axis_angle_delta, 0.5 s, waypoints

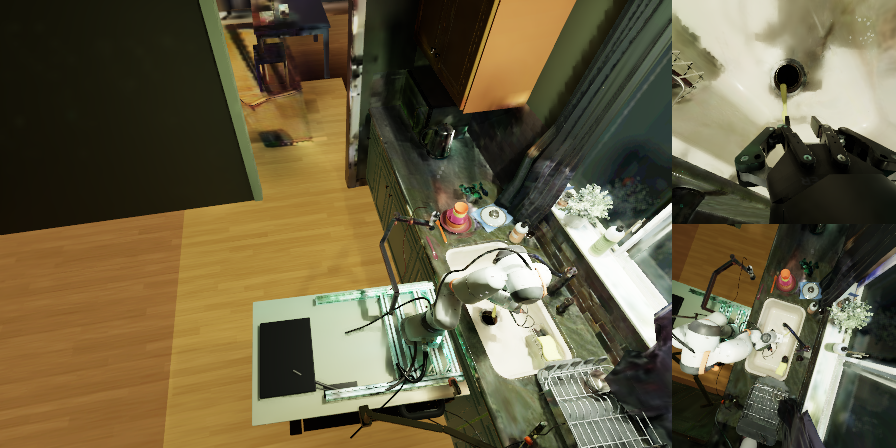R 409 122 -51, 14 15 -98, -80 60 -3, 41. Camera -558 -589 1702, 7 60 -80, 99 -12 0

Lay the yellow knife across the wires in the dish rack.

position: 5.2 2.1 -10.9; rotation: 0.29 0.29 0.91 3.9; gripper: 4.2
